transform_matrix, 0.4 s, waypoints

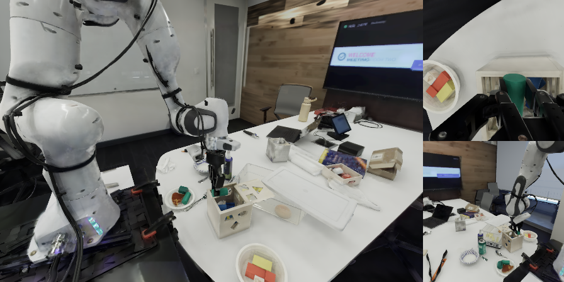R 398 -90 186, -16 -24 -96, 24 93 -28, 27. Camera 126 -511 649, 46 77 -44, 86 -52 0
matrix: -0.957 0.239 -0.163 0.398 0.274 0.930 -0.244 -0.090 0.093 -0.278 -0.956 0.186; gripper: 0.027

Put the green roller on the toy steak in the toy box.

matrix: -0.973 0.176 -0.150 0.416 0.214 0.931 -0.295 -0.116 0.088 -0.319 -0.944 0.183; gripper: 0.000
